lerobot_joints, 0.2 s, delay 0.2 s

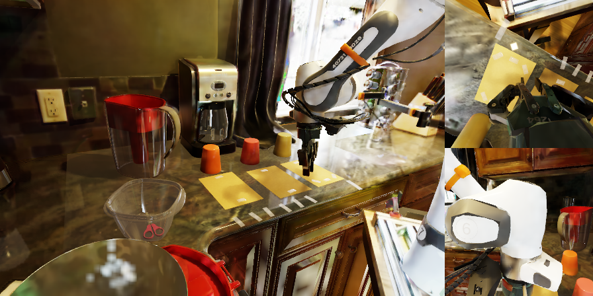R joints -11 -7 -24 -151 -8 138 -15, 311 -228 37, -14 5 -99, 26 97 2, 32. Camera 326 593 416, 31 -87 -37, -94 -35 4
{"j1.pos": -11.4, "j2.pos": -7.2, "j3.pos": -24.3, "j4.pos": -151.3, "j5.pos": -7.8, "j6.pos": 138.0, "j7.pos": -14.8, "grip.pos": 37}

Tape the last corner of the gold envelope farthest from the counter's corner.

{"j1.pos": -9.5, "j2.pos": -20.8, "j3.pos": -14.4, "j4.pos": -166.9, "j5.pos": -9.1, "j6.pos": 143.0, "j7.pos": 10.4, "grip.pos": 37}
